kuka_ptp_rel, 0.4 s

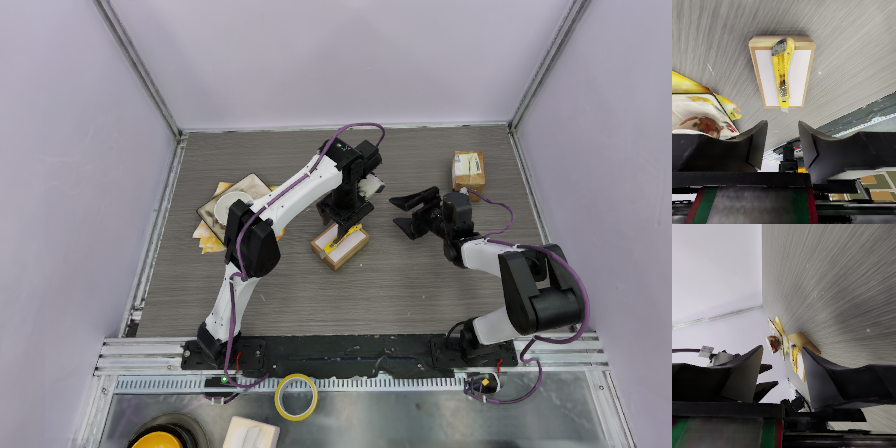R joints 11 84 28 29 -20 81, 349 -143 105, 76 50 -42, -36 -22 -91, 63. L joints -44 128 126 -86 0 3, 288 23 132, 3 -2 -100, -74 -67 -1, 50. Camera -178 -1 944, 50 3 -86, -1 -100 -3

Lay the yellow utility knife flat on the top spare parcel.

R: GRIP(64.1)
L: PTP_REL {A1 0.07, A2 0.36, A3 0.37, A4 -0.21, A5 -0.03, A6 0.08}
L: GRIP(50.1)
